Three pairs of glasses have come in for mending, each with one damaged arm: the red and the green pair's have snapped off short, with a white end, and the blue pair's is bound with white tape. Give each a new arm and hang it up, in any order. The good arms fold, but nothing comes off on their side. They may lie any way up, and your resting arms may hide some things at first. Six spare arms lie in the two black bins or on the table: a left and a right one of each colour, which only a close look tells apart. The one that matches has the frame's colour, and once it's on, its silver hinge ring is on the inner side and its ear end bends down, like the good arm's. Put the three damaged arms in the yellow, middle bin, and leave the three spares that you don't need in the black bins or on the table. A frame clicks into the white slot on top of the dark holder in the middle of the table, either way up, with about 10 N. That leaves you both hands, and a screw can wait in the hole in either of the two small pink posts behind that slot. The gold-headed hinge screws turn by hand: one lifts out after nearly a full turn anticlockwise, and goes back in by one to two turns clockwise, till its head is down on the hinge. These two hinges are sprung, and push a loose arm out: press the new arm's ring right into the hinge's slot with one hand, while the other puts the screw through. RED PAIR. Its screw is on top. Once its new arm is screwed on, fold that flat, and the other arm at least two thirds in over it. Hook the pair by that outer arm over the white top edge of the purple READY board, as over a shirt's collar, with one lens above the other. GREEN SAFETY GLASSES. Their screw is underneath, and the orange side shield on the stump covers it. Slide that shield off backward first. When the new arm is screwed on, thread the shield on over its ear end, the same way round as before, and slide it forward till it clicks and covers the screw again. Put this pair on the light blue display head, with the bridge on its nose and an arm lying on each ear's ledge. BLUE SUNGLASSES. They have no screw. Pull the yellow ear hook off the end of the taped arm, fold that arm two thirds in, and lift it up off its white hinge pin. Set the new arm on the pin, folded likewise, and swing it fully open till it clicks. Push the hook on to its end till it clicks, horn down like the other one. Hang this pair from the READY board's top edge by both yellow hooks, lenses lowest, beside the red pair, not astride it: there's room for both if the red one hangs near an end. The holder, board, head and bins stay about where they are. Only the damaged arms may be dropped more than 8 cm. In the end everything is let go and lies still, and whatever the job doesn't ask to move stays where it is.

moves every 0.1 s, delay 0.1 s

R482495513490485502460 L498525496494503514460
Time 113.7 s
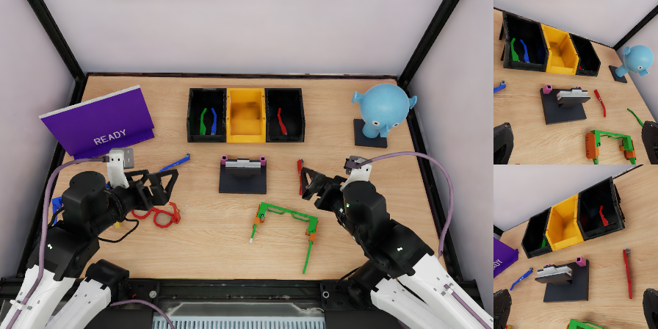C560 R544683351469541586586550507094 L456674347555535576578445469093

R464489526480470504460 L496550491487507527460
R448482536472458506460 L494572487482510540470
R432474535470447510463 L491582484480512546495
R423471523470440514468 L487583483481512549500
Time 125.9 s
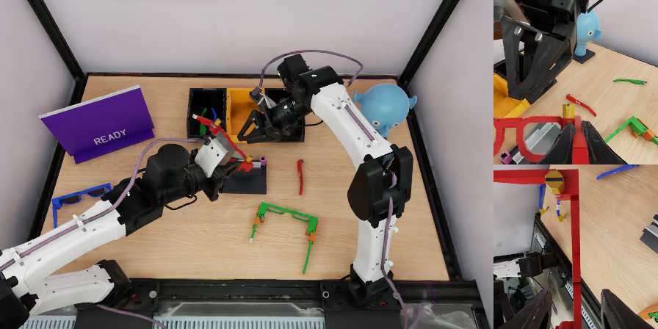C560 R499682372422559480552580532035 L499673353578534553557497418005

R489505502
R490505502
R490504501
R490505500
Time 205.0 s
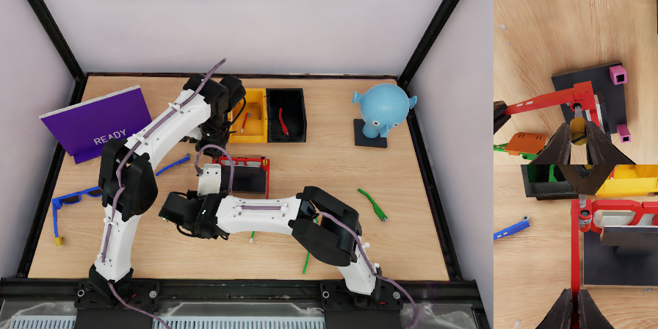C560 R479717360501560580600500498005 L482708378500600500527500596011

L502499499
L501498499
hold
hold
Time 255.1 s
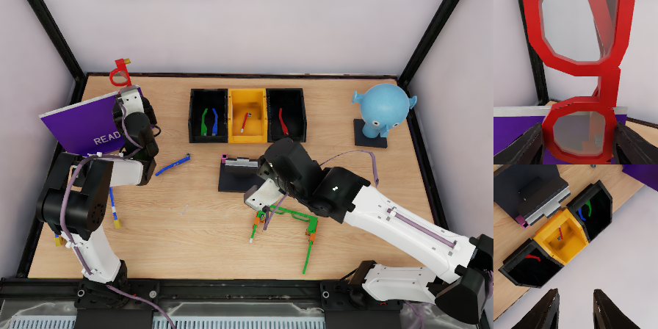C560 R513680357465565568425437521025 L421690415459501591591503541047

L499526499
L499531498
L499533498499499499490
L499530497499499499490
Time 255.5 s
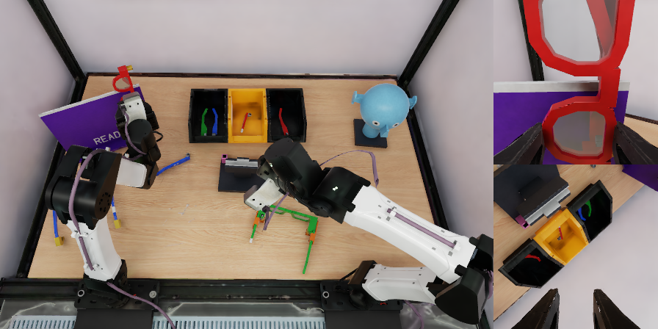C560 R513680357465565568425437521025 L421697416459501591591502541047

L499526497499499498490
L499519497
L499520497497500498490
L499519497497499497490
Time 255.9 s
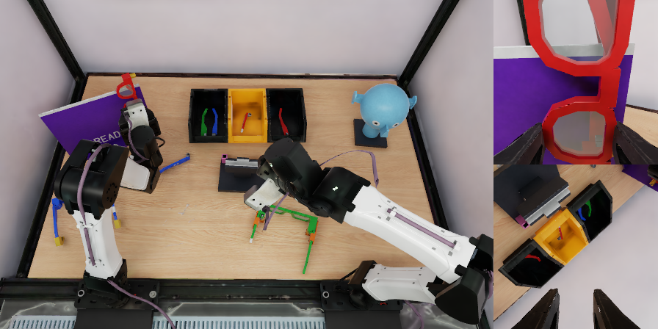C560 R513680357465565568425437521025 L421703416460501591591503540047

L499520497496499497490
L498520497496499497490
L499519497496499497490
L498519497496499497490
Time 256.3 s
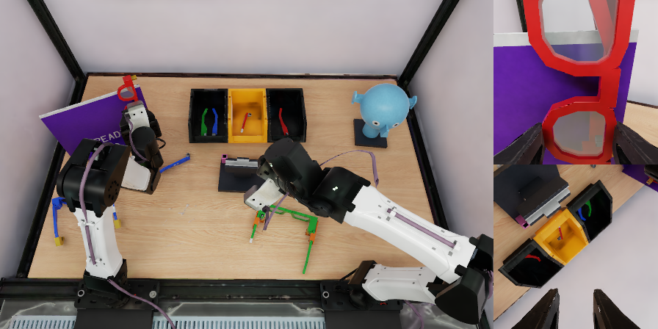C560 R513680357465565568425437521025 L421706416460503591592503540047

L498519497496499497490
L498520497496499497490
L498516497497499497490
L498511497499499497490
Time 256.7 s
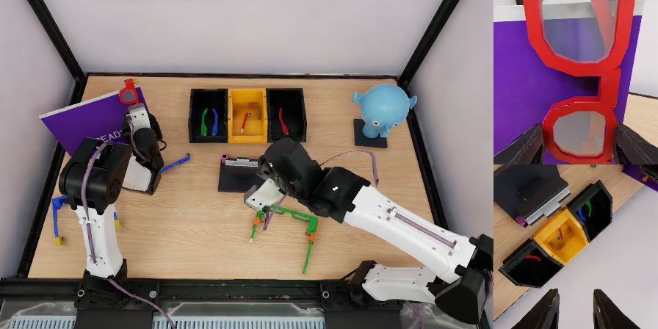C560 R513680357465565568425437521025 L421710416460506591592504540047

L498507497499499497490
L498506497
L498505497
L499504497
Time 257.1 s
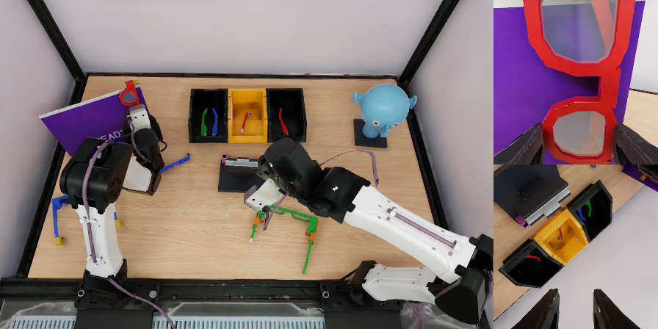C560 R513680357465565568425437521025 L421711416460508591592504540047

L498504497
L499503497
L499502498
hold
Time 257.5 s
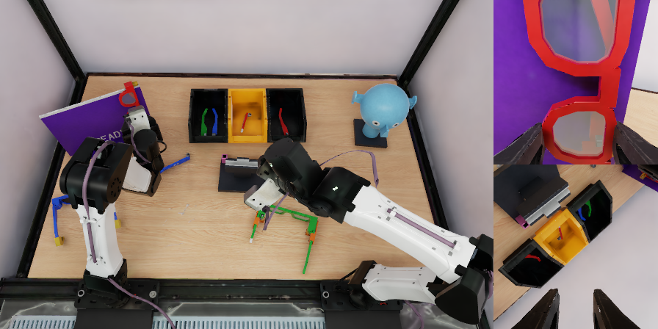C560 R513680357465565568425437521025 L421712415460509591591502540047

hold
hold
R510516496489511507516 L499500500500500501514
R521531491478521515516
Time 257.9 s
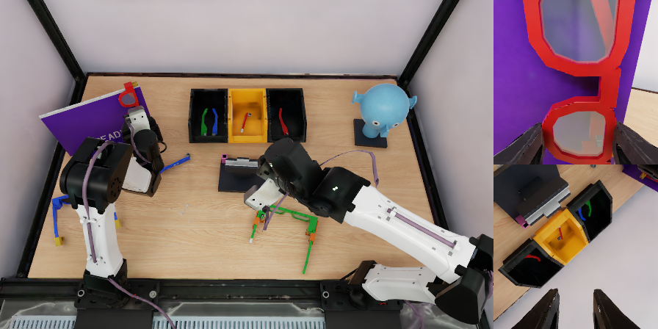C560 R513680357465565567426437522027 L421712415460509591591501540047

R531546486467531521511
R539559481460536523500 L499499500500500500491
R542563477457538524500 L500500500500500500505
R540562474456539526500 L500500500500500500508
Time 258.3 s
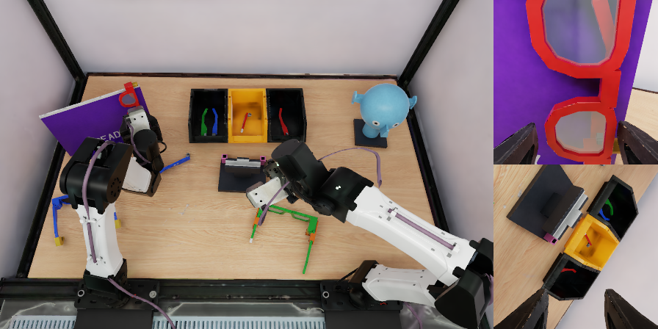C560 R521692355468575557453434559040 L421712415459509591591501541055

R539561472455539527500 L500500500500500500510
R537560471455539528500
R534559470455538528500 L506499488
R530558469455537529500 L511498476
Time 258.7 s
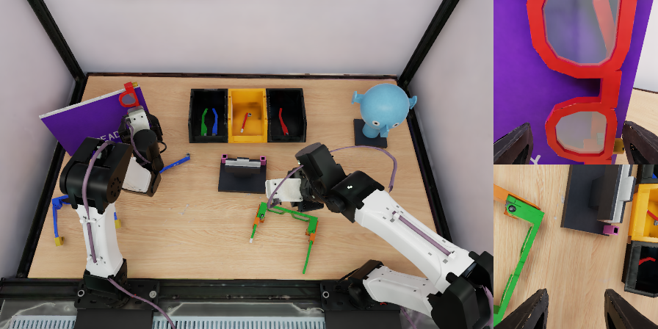C560 R531706351467584542493453588040 L421712415459509591591501541065

R514550475465526523500 L517495465500501498500
R500542482476516517500 L522484462502501495500
R490526489487507511500 L531464458503508478500
R491516492493503507500 L535456454501513463500
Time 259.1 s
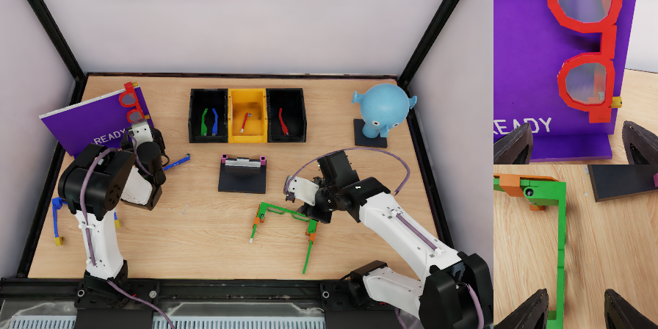C560 R538719346460588526526484595040 L424714404461514591592503539065

R495508493496501505500 L539457448496518451500
R498508492496500503500 L545467447491523445500
R500509490496500502500 L551489444483528445500
R501510489496500501500 L554505440476532446500
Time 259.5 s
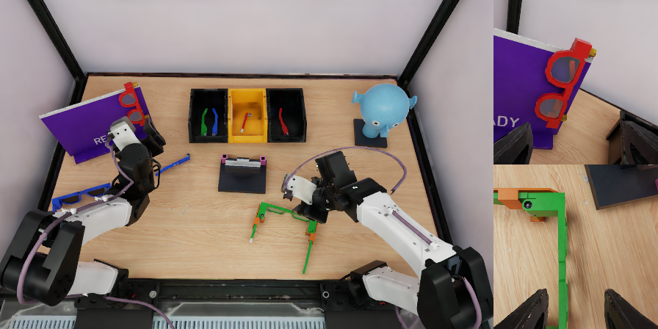C560 R536720347456586526529486595040 L433689390482514597588458522065

R502509490496500500500 L556509437474534446460
R501504494 L557503436475534445460
R500500497 L557494435477534444470
L557486435479534443495
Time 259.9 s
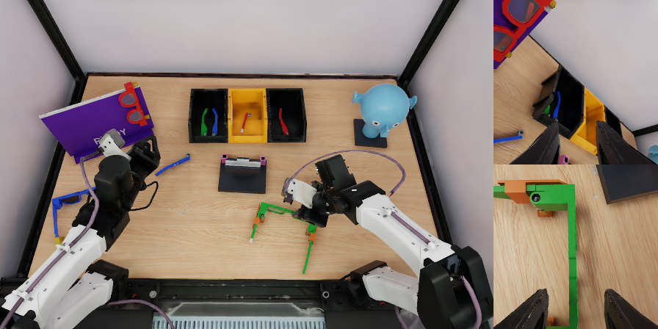C560 R536723345456587523529489595040 L445683373521523595560420506025

L556479435480534442500
L556475434481534442500
R501501498 L543488451483526458500
R501502498 L529496470486518474500
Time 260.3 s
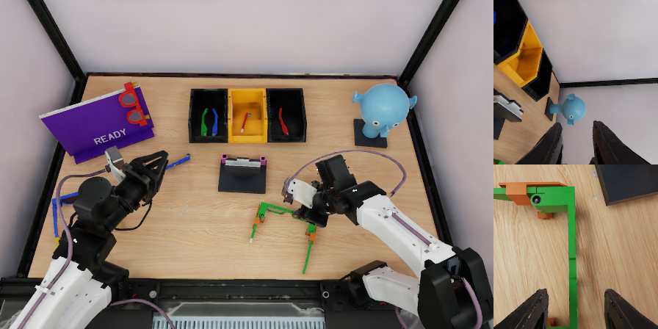C560 R536722345456586524529489595040 L460673353560508579506400505022

R501501498 L515500488491509488500
R501501499 L508500494495506494500
L506500495498504497500
L506500496499504498500
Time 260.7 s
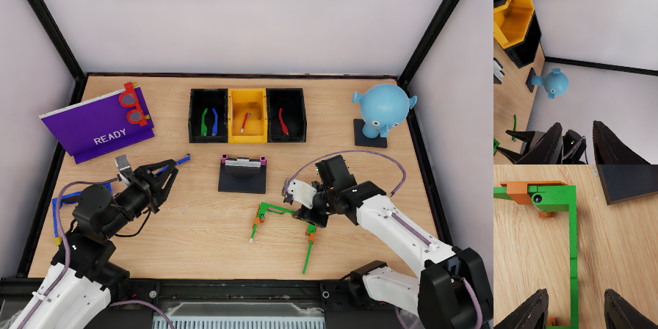C560 R536722345456587523529489595040 L463673351565507576497401512022

L505500496499503499500
L504499498
L503499498
hold
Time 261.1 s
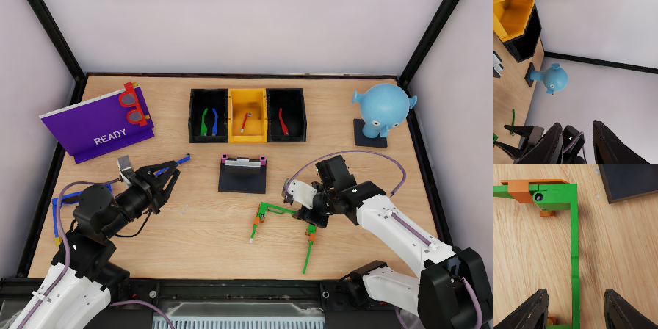C560 R536722344456587523529490595040 L464673350567508574496401514022

hold
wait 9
R496507503
R493513505502500500500
R491515505
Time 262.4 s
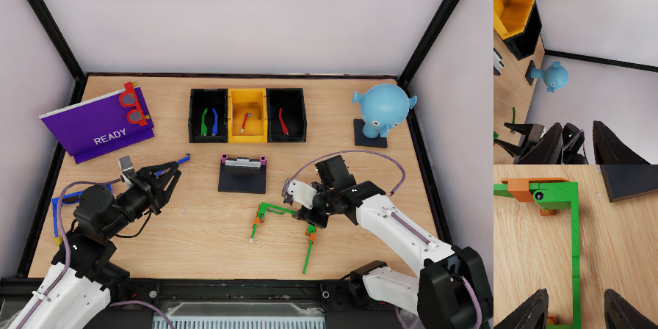C560 R536723344456587522529491595040 L464673350567508574496401514022

R491516506503500501500
R493514507503501501500
R494513508503501501500
R496509506503501501500
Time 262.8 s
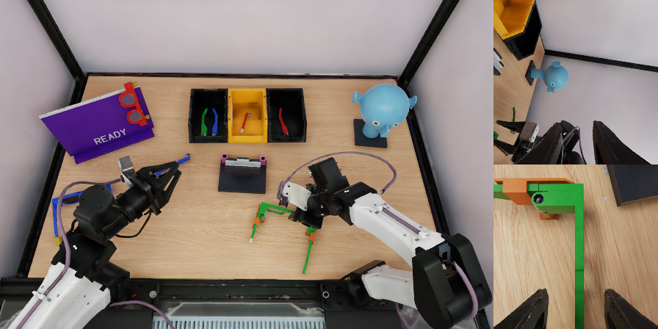C560 R533727345456587521527491596040 L464673350567508574496401514022

R496508505503501500500
R496508505503502500500
R496511504
R497513504
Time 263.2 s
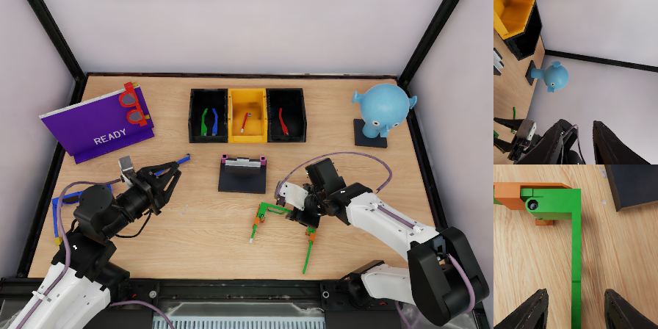C560 R532729346455587522527490596040 L464673350567508574496401514022

R498510504
R499506504 L499498500
R500503503 L499498500
R500503502
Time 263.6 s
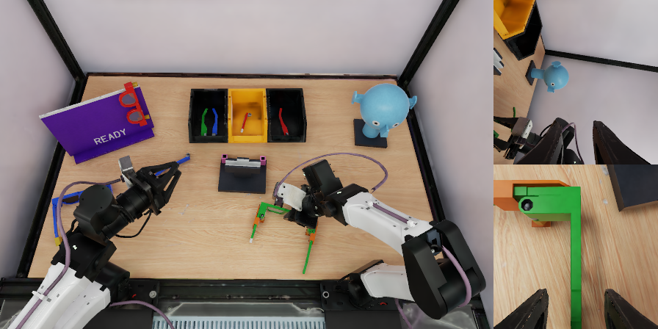C560 R531731347456587522528490596040 L464673350567508574496401514022

R501503501
R501503501
R501503500
hold
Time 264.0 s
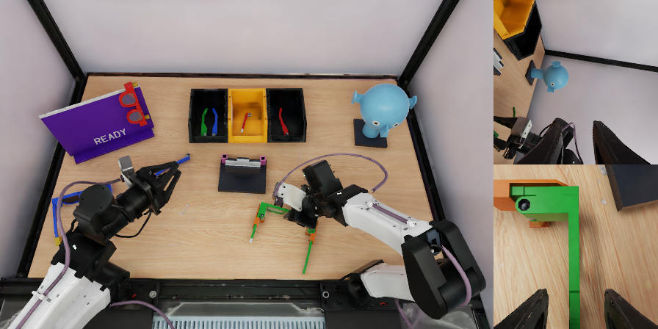C560 R531732347456587523528489595040 L464673350567508574496401514022

hold
R500499501501500501460
R500499501500500500460
R500499500500499500477
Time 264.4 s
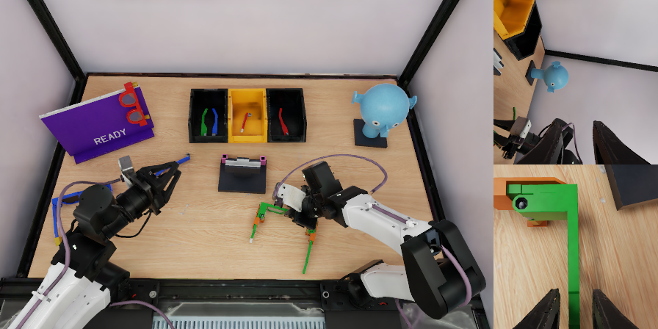C560 R531732347456586524529488595015 L464673350567508574496401514022

R500499500500499500495
R500499500500499500494
R500499500500500500494
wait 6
R500488500 L509501510500500499518
R500477500 L518501520500501499518
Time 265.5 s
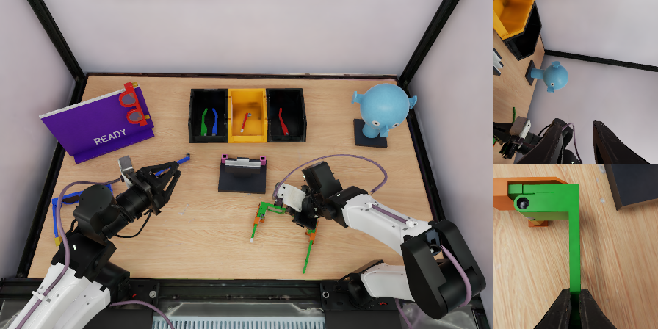C560 R531732347456587524529488595007 L464673350567508574496401514025

R496460502496502503494 L521501524501500499512
R490445507494504507494 L520498524
R474440515482511518494 L510488515505498497500
R461444516468518528494 L503482509507497496500
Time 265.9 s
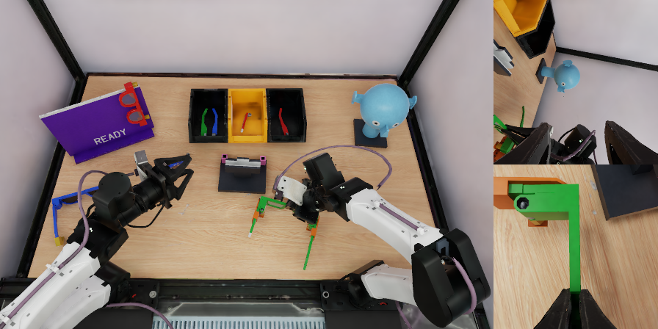C560 R530722348455586523530490595007 L471679356569515571500402520039

R454452516458523535494 L499481505507497496500
R450457514454524537494 L499487504505497497500
R448453513453525540494 L499492503503497498500
R445445516454525542494 L499494503502497498500
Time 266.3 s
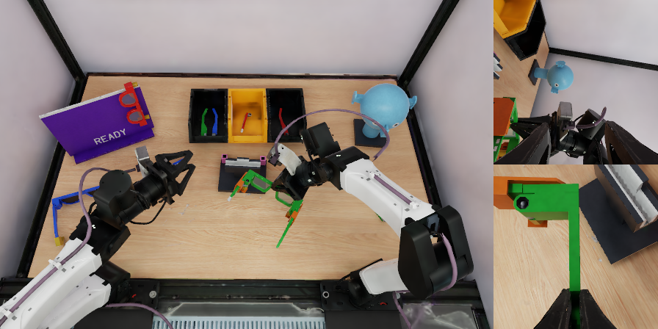C560 R518709355436576509547530583007 L471676357569511572498401516039

R444440522454526543494 L499495502502498498500
R443436527456526544494 L499497502
R442432531457526545494
R441430532459525545494
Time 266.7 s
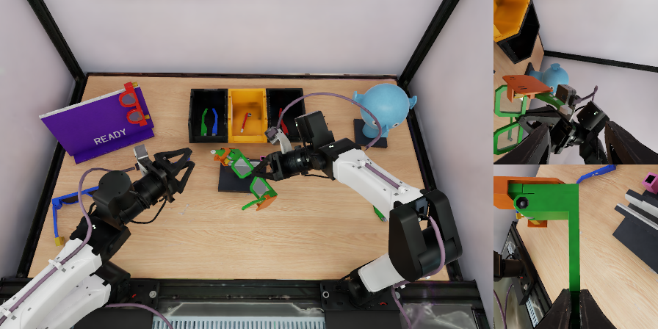C560 R505698361415553505549575544007 L471674358568507573497401513039

R440430530457525547494 L500502500
R440432530454526548494 L500503499
R454444524463521540494 L500503499
R468452520475516531494 L500503499
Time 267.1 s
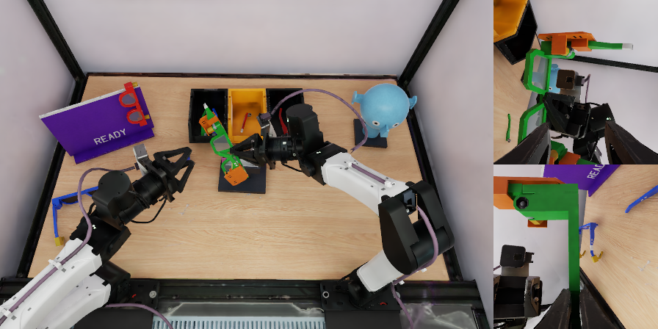C560 R491686368405527512528596505007 L471673358568507573496401513039

R482461515486511523494 L500504500
R495471511496507514494 L500504500
R498481508500504509494 L500504500
R499488506502503506494 L500503500
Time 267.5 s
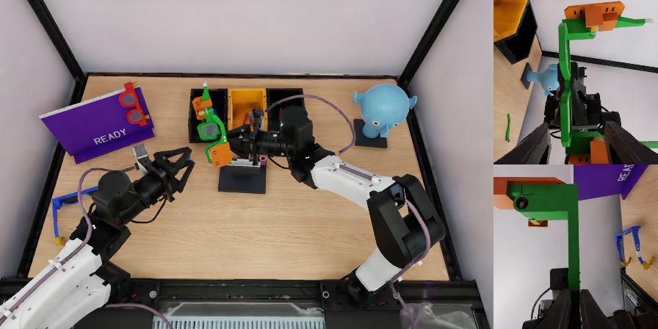C560 R485678372403512519509598484007 L471673358568507573496401513039

R499490505503502505494 L500503500
R499492504504502504494 L500503500
R499495502504501502494 L500503499
R500497501503500501494 L500503499
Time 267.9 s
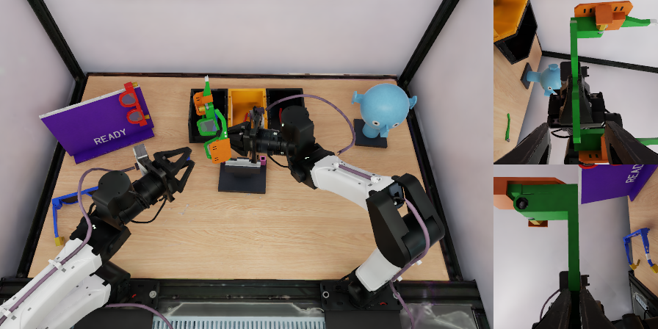C560 R485676373403509521505599484007 L471673358568507573496401513039

L500503499
L500504500
L500503500
L500503500
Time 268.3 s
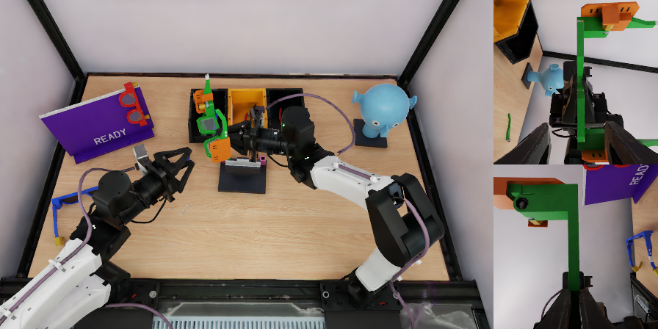C560 R484675373403507521504599486007 L471674358568507573496401514039

L501502499
L501502499
hold
hold
hold
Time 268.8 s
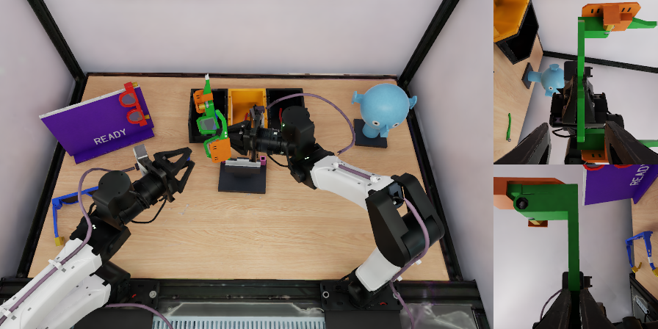C560 R484675373403507521504599487007 L471674358568507573496401514039

L507501508500501500500
L512501514500502500500
L514497515501503499500
L514492515503503498500
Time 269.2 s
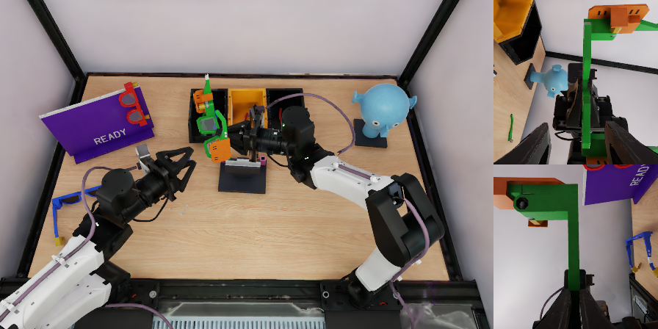C560 R484675373403507521504599487007 L472677360567511573498401517039

L513479511507502496500
L512469509510502494500
L510469507509502495500
L510470507508501495500
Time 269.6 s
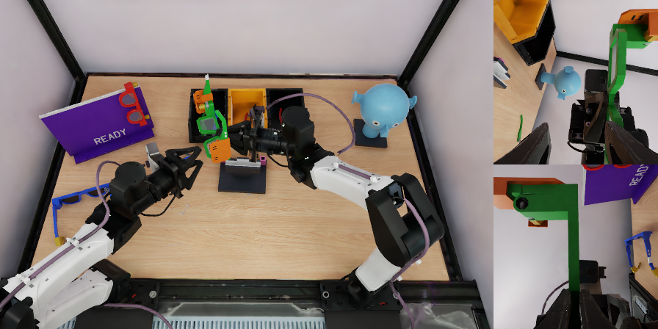C560 R484675373403507521505599487007 L475682364568515572500402521039

L509471507508501495500
L510473508507501496500
L510475508507501496500
R498499499 L510475508507501496500
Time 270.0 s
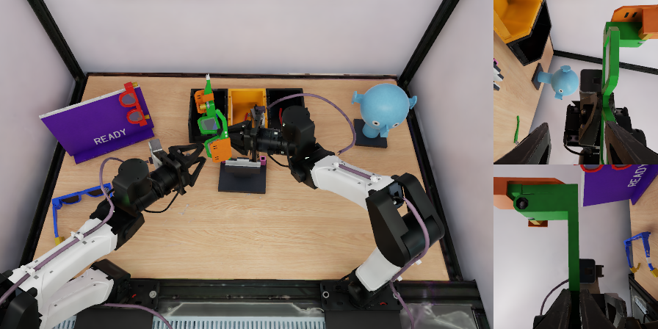C560 R485675374403508522505599486007 L477681365569514571499402519039

R497498497 L509475505507501496500
R496498495 L508474503507501496500
R495498494 L507474502507501496500
R496498494 L507474501507501496500
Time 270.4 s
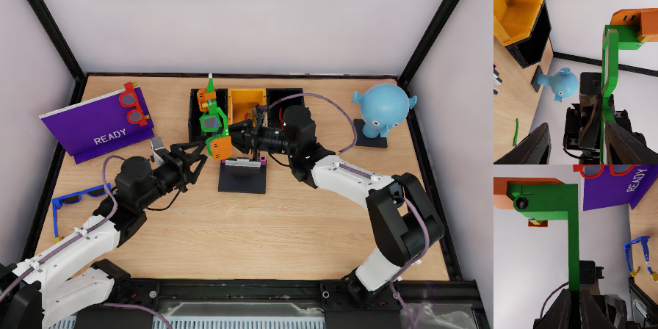C560 R486676375403508524505599486007 L477681367568514572499402519039

R496498494 L507474501507501496500
R496498494 L507473501507502496500
R496498494 L507475501506502496500
R496498495 L507477499506503496500
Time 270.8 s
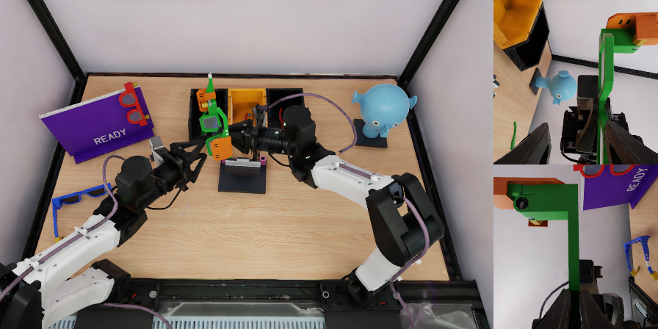C560 R485676374403508523505599486007 L477679368567512573498402518039

L507484497505504497460
R506498510501505500494 L501495499502501499460
R508498513501506500494 L498503501499499501476
R507501511500505500494 L497501501500499500494
